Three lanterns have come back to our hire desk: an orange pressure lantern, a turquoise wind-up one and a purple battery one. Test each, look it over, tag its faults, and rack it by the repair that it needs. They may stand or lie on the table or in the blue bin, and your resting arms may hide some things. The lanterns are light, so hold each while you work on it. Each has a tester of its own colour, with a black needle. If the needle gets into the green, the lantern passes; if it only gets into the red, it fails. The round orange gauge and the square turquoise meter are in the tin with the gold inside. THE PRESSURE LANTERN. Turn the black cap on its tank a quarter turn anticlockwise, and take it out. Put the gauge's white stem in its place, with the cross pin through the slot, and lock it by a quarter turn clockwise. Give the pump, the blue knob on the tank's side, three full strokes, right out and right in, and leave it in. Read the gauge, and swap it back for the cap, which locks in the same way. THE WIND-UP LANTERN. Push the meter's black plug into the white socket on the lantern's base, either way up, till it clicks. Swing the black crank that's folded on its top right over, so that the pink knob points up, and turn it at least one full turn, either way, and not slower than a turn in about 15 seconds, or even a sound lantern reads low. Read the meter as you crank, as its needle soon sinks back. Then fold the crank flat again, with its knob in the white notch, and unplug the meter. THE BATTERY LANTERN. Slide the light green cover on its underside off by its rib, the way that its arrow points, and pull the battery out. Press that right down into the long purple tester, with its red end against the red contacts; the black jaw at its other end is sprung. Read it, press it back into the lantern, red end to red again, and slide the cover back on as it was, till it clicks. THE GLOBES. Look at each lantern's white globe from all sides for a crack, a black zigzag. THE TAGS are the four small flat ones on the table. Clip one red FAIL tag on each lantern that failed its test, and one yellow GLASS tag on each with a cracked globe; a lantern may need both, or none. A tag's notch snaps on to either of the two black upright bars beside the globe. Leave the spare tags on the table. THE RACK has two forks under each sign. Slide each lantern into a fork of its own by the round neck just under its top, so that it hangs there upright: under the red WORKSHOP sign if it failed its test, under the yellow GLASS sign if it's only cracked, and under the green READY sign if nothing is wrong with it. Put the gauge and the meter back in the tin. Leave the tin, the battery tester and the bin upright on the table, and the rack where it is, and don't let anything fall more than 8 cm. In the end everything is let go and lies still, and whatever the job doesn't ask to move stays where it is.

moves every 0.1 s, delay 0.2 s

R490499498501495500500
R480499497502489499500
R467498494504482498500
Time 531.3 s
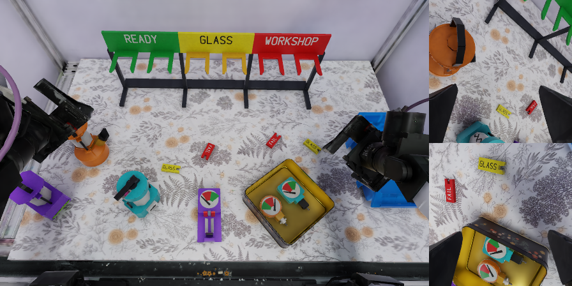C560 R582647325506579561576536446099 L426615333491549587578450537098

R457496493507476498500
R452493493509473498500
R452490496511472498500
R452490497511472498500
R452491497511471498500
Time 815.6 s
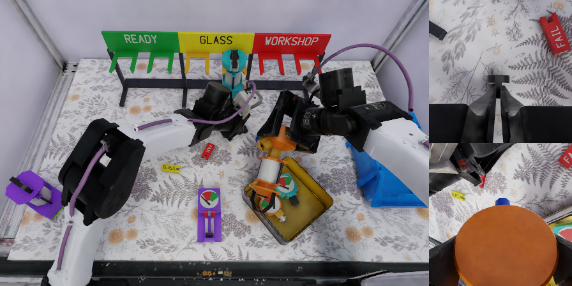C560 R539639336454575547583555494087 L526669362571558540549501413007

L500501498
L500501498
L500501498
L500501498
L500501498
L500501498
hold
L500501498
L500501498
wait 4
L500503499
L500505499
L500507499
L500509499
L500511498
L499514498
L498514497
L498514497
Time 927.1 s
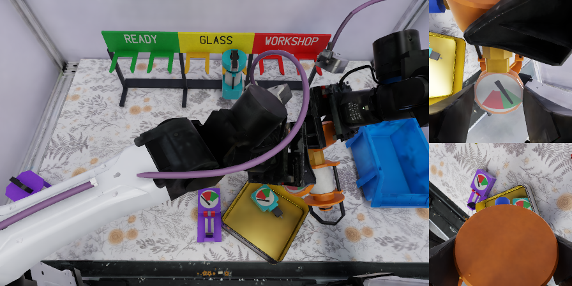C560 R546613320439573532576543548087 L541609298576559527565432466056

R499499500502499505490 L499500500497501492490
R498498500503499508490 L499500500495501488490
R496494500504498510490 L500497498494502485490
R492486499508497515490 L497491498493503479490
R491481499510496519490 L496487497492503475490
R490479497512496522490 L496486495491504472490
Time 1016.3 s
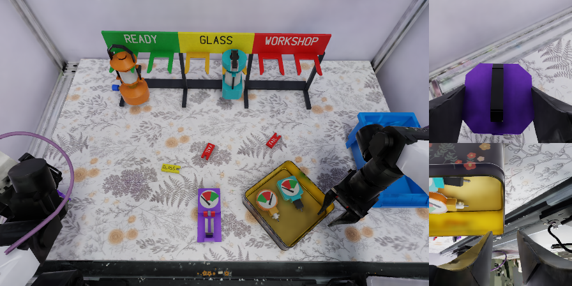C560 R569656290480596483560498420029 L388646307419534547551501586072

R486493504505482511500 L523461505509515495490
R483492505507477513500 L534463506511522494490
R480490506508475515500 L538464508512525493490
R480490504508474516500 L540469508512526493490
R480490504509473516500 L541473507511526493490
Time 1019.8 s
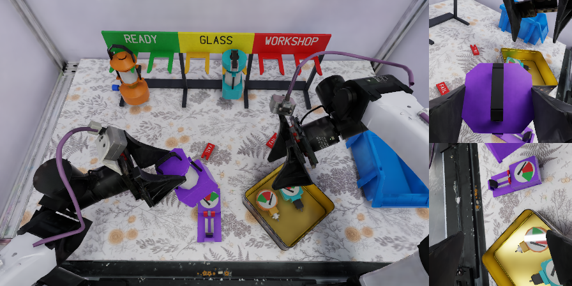C560 R531630310414548483506544590095 L487621310592496538536478410072

R474481508523486524500 L507456491521508494490
R474482507522487524500 L504461494517505494490
R478484505517490519500 L503465496514503495490
R479487503513493516500 L503466497513502495490
R480490501509495513500 L502471498511502496490
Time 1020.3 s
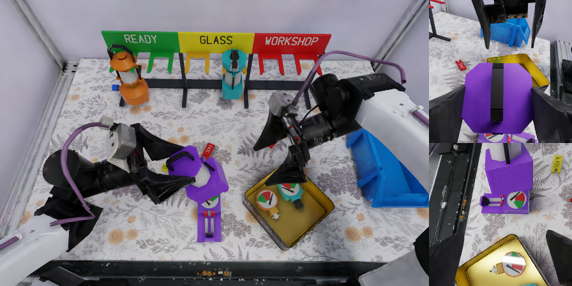C560 R525626312409536480488522597095 L491616308596490527526487404072

R480492500507496512500 L501479498508501497490
R481493497505496511500 L500489499504500498490
R483494494503497510500 L500498500
R484492493503497509500 L500502501
R485491492503497509500 L500503501
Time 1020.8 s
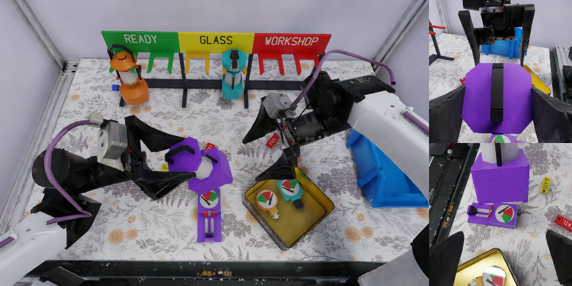C560 R520626314407531479481509598095 L491608307596483523523497403072

R487490492502497508500 L500503501
R490490492501497508500 L500503502
R493492492499498507500 L500503501
R495493491498498506500 L499503502
R495493490498498505500 L499503502
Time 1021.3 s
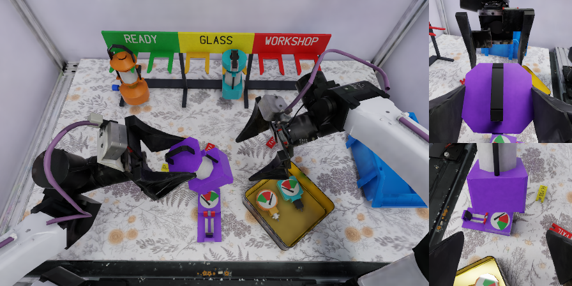C560 R517625315407529479479504598095 L492608307596483522522498403072

R495493490498498505500 L499503502
R496493491498498505500 L499503502
R497494494499499504500 L499503502
R499497498 L499502501
hold
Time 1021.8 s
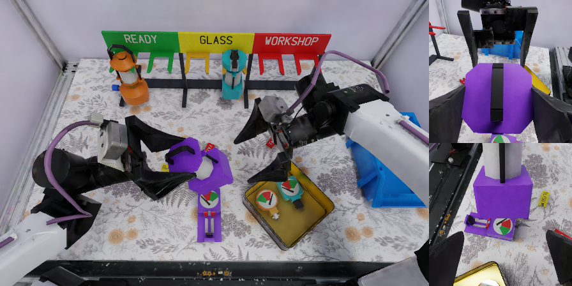C560 R516624313406525478478504597095 L491608307596483523523497403072

hold
hold
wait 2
R491504499
R482506498499501498500
R483505498
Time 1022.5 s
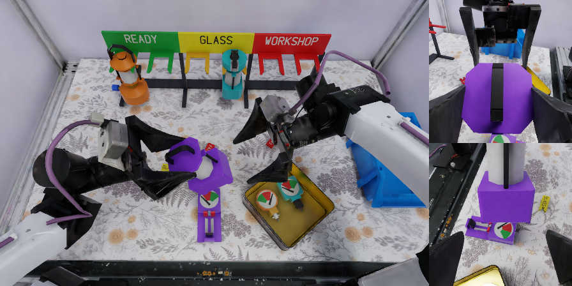C560 R515623312405523477478504597095 L491608307596483523523497403072

R481502501
R484502506503503498500
R484506506503504498500
R487505506503503497500
R489504508504504498500
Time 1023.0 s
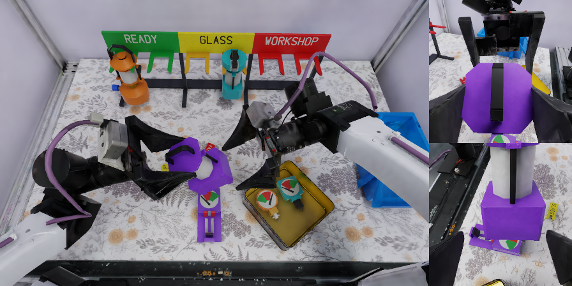C560 R509625309406522475476507597095 L491608307596483523523496403072

R491502510504504498500
R491504508504504498500
R490504507504504497500
R490504507504504497500
R490504507504504498500
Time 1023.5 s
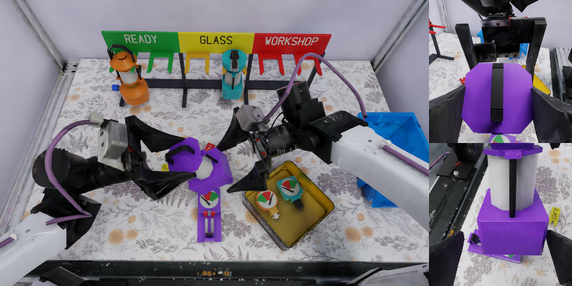C560 R505626308406521475476508597095 L491608307596483523523496403072

R493503508504504498500
R496503509504504498500
R498501509504504498500
R499501509504504498500
R499502508504504498500
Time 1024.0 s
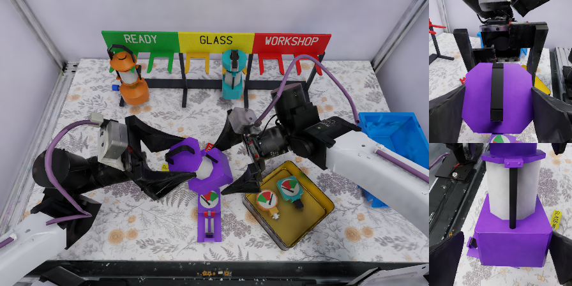C560 R502627308406522475476507597095 L491608307596483523523496403072

R500502508504503498500
R500502507503503498500
R500501505502502498500
R500500503
R499499502
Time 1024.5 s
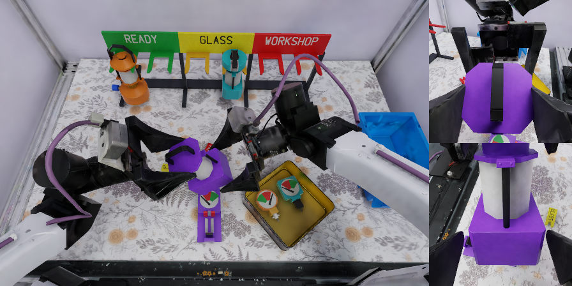C560 R502627309405524477478506597095 L491608307596483523523496403072

R499498501
R499497500
R499497500
R500497500
R500497500
R500497500
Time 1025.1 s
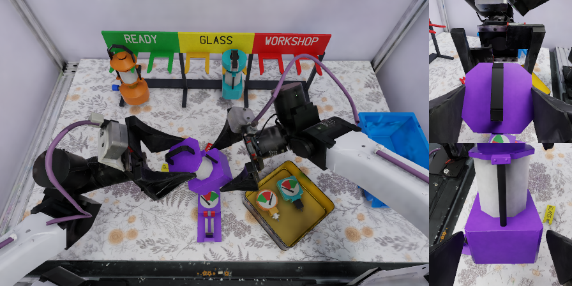C560 R502628310406525479480506598095 L491608307596483523523496403072

hold
hold
hold
hold
R500499500500500501460
R500499500500500501460
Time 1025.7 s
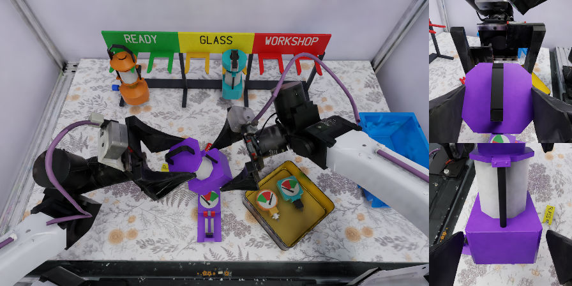C560 R502627310406525479479505598095 L491608307596483523523496403072

R500499500500500501460
R500500500500500501460
R500500500500500501460
R500500501501500501460
R500500500
